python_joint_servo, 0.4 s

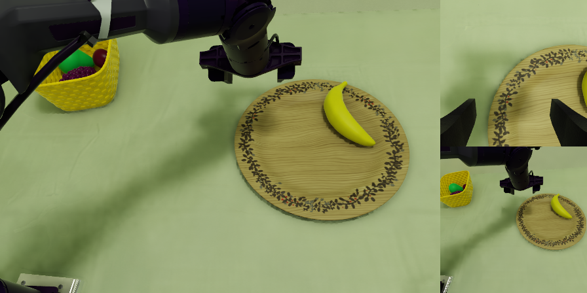R joints -49 118 -92 22 50 -58, 360 -325 126, 43 -7 -90, -6 -100 4, 76. Camera -31 -333 511, 54 12 -83, 5 -99 -11
arm.servo_j([-0.862, 2.067, -1.602, 0.391, 0.877, -1.012])
arm.gripper.move(0.076)

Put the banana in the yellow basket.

arm.servo_j([-1.005, 2.218, -1.812, 0.474, 0.944, -1.197])
arm.gripper.move(0.075)
